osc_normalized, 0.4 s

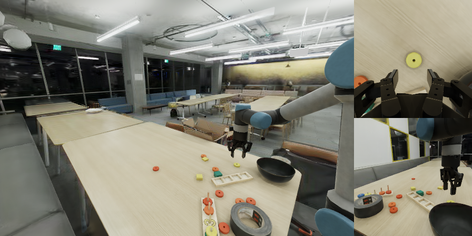R 409 -294 79, 0 0 -100, -95 -32 0, 50. Camera 401 542 511, 42 -87 -26, -90 -43 -1

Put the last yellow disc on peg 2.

[-0.001, 0.001, -0.005, 0.000, 0.000, 0.000, -0.17]
